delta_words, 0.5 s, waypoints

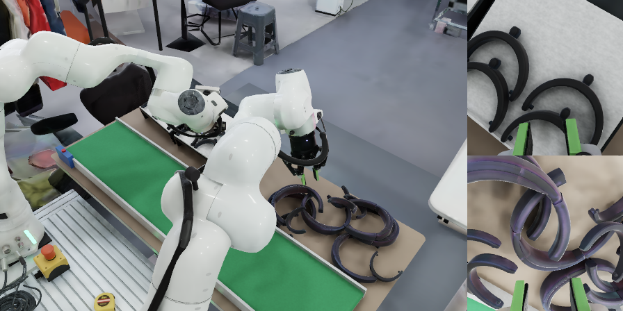R 229 899 881, 23 94 -24, 96 -18 23, 31. L -88 895 1104, 7 78 62, 100 -4 -7, 25. Camera 1051, 0 67 74, 100 0 0

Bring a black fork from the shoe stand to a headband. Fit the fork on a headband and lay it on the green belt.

R right 25 up 5 away 15 tipnear 6 ccw 1 open 1 L right 38 up 1 away 6 tipaway 14 ccw 18 tipright 12 open 1
